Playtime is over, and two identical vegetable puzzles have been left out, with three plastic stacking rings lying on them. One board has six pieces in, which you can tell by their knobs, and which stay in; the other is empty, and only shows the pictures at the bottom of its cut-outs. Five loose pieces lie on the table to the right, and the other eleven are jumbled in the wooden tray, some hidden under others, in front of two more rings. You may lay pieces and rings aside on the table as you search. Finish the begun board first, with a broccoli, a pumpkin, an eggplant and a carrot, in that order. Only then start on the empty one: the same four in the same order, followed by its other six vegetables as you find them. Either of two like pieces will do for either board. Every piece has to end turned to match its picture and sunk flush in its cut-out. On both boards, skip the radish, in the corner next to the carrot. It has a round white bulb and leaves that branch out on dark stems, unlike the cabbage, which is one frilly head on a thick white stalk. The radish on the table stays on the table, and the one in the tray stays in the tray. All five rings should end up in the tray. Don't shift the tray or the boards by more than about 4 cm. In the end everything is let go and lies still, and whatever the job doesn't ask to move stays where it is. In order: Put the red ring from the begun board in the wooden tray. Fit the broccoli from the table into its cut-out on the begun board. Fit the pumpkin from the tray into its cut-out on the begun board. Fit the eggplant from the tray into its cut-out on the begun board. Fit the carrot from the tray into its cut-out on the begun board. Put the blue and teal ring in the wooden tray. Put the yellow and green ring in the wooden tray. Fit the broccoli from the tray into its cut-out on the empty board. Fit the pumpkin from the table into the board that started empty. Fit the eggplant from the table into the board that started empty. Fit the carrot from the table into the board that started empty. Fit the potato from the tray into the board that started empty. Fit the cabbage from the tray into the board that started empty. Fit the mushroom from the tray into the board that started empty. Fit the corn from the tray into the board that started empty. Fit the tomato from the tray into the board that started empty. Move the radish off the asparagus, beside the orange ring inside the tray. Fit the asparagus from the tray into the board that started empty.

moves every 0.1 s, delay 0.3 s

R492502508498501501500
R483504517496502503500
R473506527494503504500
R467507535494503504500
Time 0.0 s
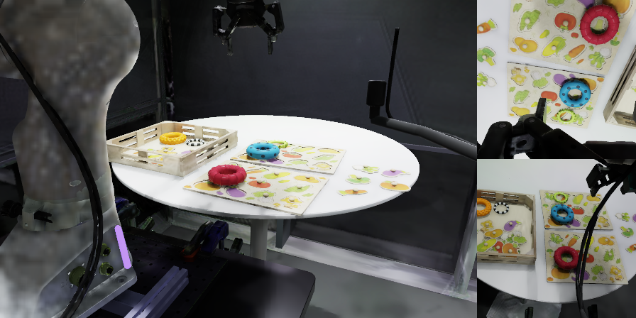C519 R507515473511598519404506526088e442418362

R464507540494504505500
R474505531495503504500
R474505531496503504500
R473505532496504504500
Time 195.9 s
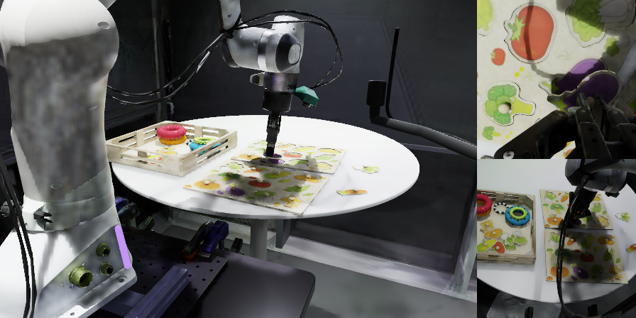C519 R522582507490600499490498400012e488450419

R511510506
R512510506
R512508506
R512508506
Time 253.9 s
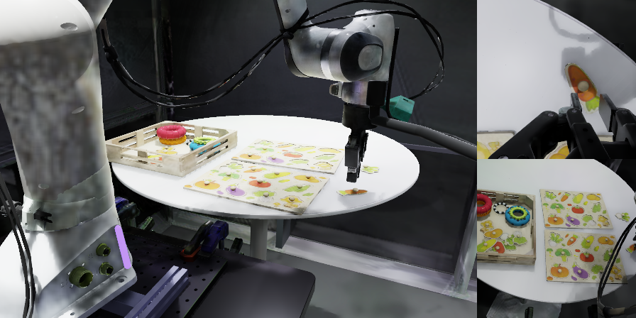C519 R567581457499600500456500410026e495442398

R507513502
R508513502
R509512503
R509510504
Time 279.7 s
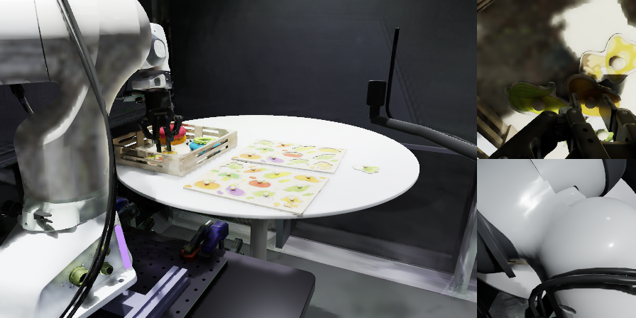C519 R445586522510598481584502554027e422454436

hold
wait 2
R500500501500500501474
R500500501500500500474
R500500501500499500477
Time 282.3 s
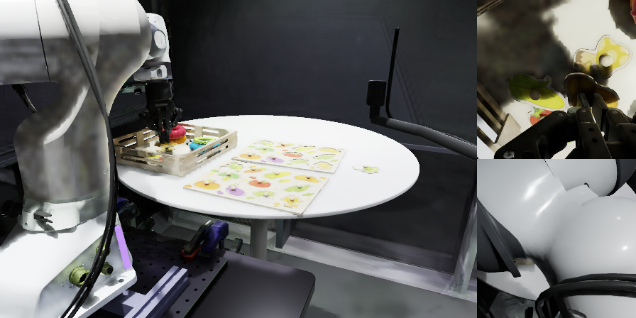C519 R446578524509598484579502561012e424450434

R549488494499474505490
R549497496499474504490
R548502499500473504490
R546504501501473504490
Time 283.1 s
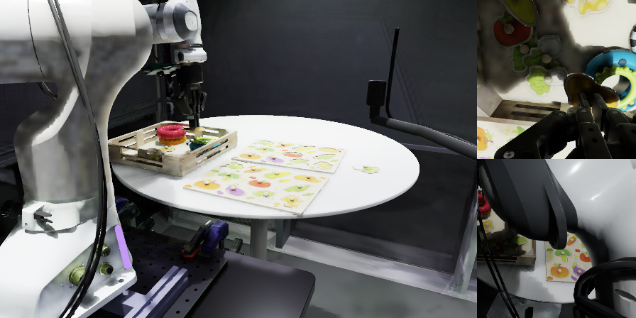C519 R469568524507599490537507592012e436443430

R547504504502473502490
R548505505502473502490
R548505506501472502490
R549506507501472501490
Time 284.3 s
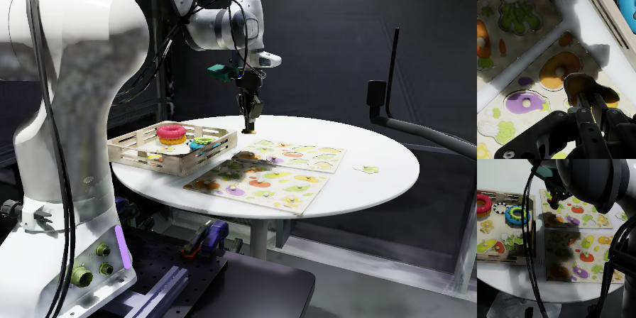C519 R509570525502600502456500590011e458446431

R553511513502473499490
R554511513502473499490
R554512512502473499490
R554512511502473499490
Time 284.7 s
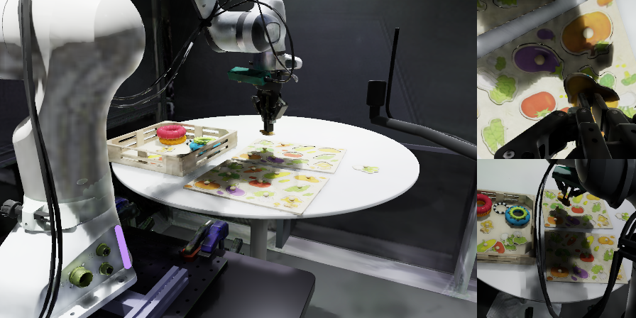C519 R523571526501600505433497574011e467450432

R554512510502473499490
R553512509502473499490
R553512509502473498490
R553512508502473498490
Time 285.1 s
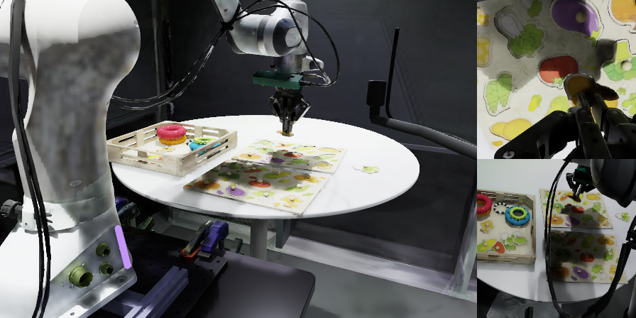C519 R539572528501599510414495550011e477456432

R553512508502473498490
R554512508502473498490
R541511507501481499490
R538515507501483499490
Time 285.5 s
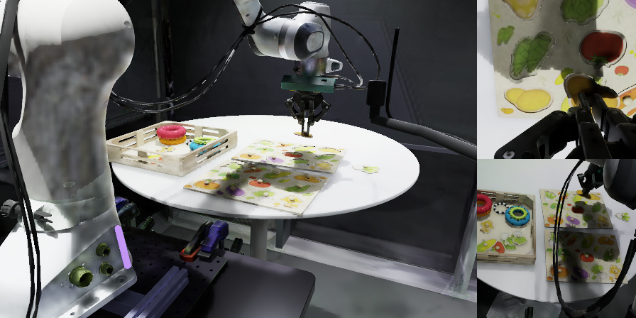C519 R551573529500599514404496528011e484462431

R533518506500484499490
R531519506500484499490
R525523504500487499490
R520524503501490499490
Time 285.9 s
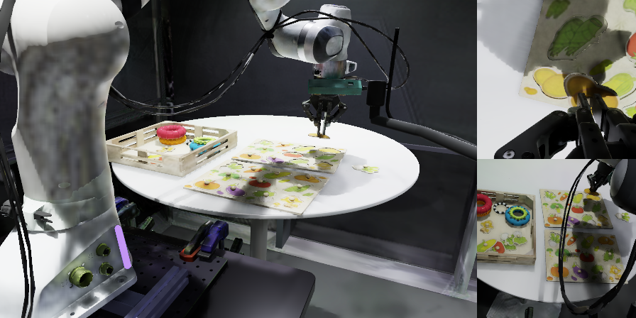C519 R562574530499599516400498506011e491471431

R514524501500493500490
R511521500500495500490
R510518500500496500490
R509514499500497500490
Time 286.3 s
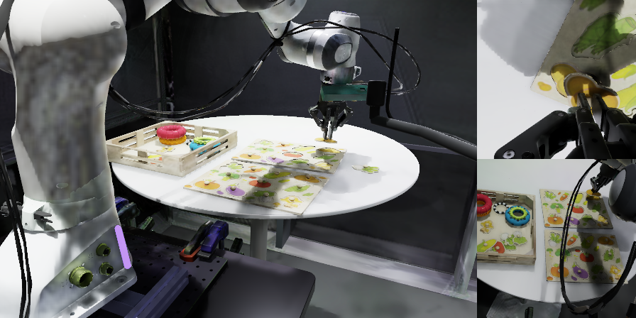C519 R567579532498598518400499491011e495479431

R509512499
R509512498
R509512498
R509512498
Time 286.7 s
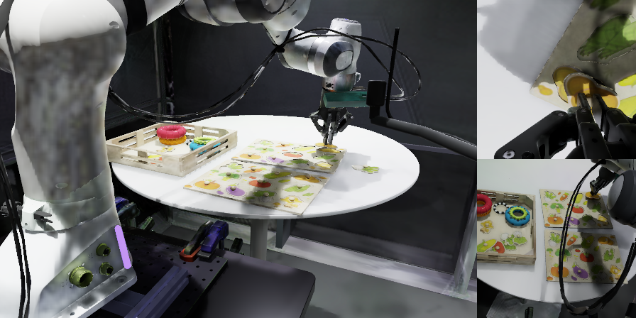C519 R567582532497598518401499488011e496482432

R509512498
R509511498
R509509498
R509508498
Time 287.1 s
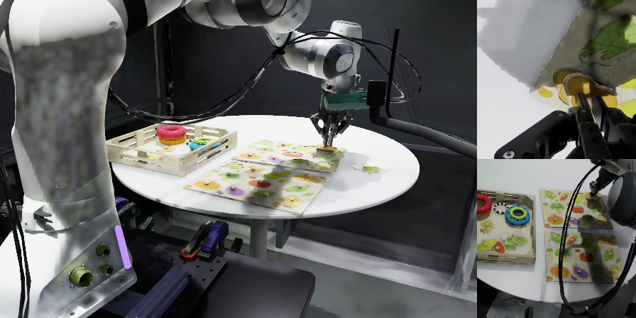C519 R567584532497598518401499487011e496483432

R508507498
R507507498
R505505498
R502502499
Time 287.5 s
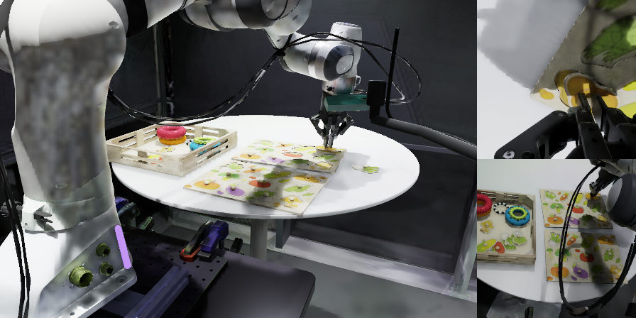C519 R568585532497598518401499487011e496485432

R500502499
R499502499
hold
R498500500
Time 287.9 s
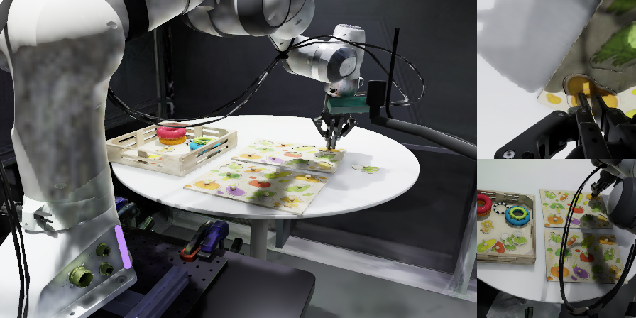C519 R570586532497598518401499487011e497487431

R498500500
R498500500499499500490
R498501501499498500490
R499501502
R500501502
R500501503
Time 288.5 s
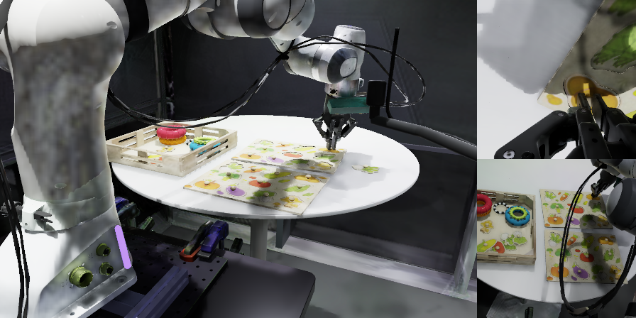C519 R570586532497598518401499487011e497488432

R501501503
R501501504
R501501504
R501501504
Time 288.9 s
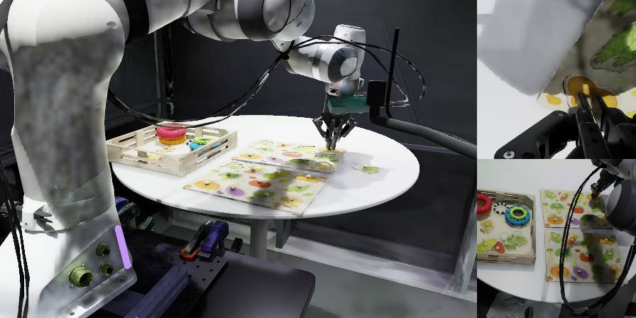C519 R570586532496598517401499486011e497489432

R501501504
R501501503
R501501503
R500501502
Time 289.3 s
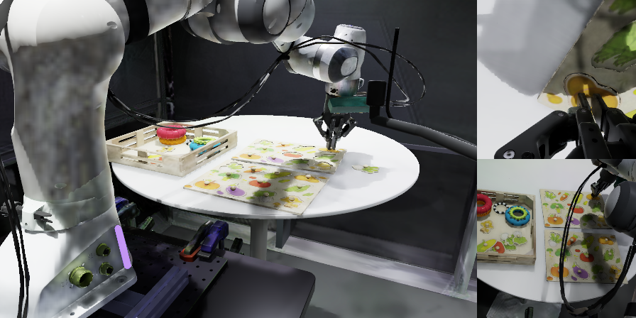C519 R570586532496598517401498486011e497490432

hold
R500502500
R499503499
R499503499
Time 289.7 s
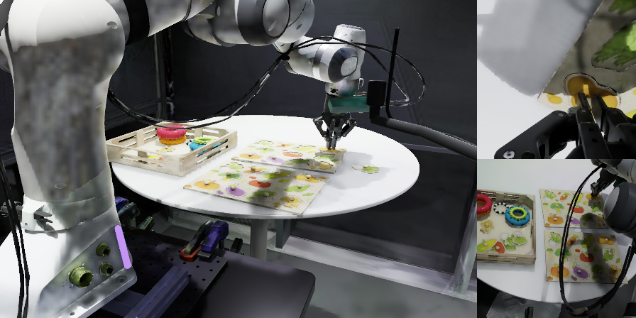C519 R570586533496598517401499486011e497491432

R499503499
R499503499
R499503499
R499503499
R499502499
R499502499
R499502499
R499502498500499499490
R499502498
R499502498
R499503497
R499503497
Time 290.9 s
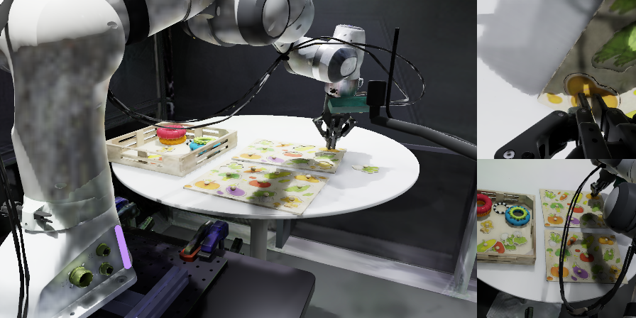C519 R570586533497598517401499485011e497491432

R499504497
R499504497
R499504497
R499504497
R499504497
R499504497
R499504497
R499504497
R499504497
R500502498500499500515
R500500500500499500515
R500500500500499500515
R501498500500500500506
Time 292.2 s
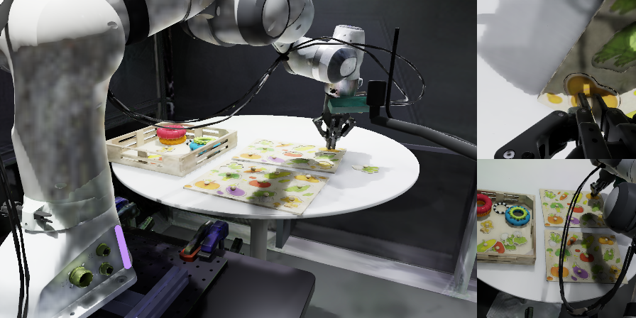C519 R570586533497598518401500485011e497491432

R502496500
R503496500
R503496500
R503496500
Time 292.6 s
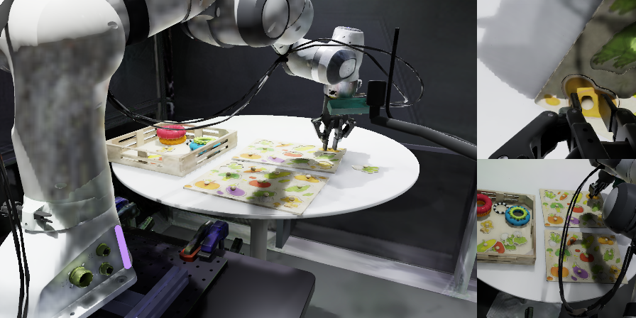C519 R570587533497598517401500484026e497491432

R503496500
R502496500
R502496499
R502497499
R501497499
R500498499
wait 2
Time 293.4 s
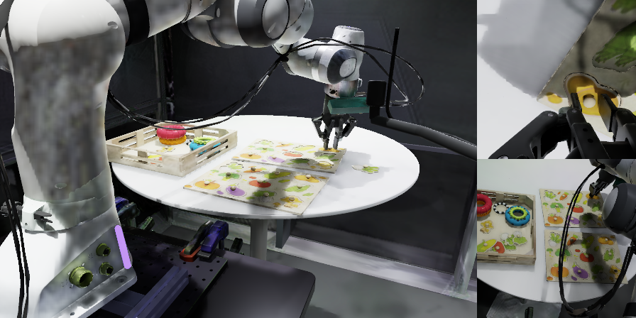C519 R570587534497598518401500484026e497491432

hold
hold
hold
hold
